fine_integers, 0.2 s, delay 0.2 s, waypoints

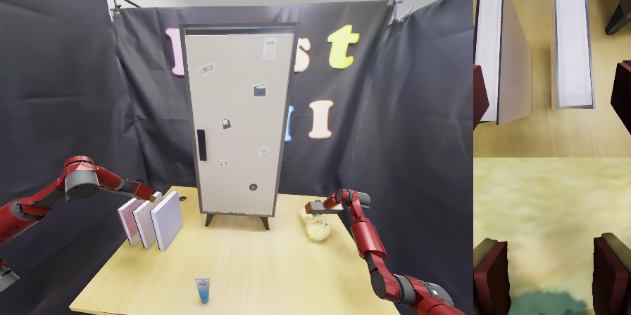R 793 -450 86, 53 -1 -85, 0 -100 1, 29. L 633 386 319, 56 -15 -81, -26 -97 0, 64. Base. Camera 82 2 755, 91 0 -41, 0 -100 1
79264,-44955,8638,30126,94,8587,2945,63292,38560,31900,28950,-3851,9302,6439,0,0,0

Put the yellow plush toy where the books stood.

79202,-44961,8379,30164,161,8575,6616,63275,38712,32064,28942,-3816,9151,6408,-1,0,-11
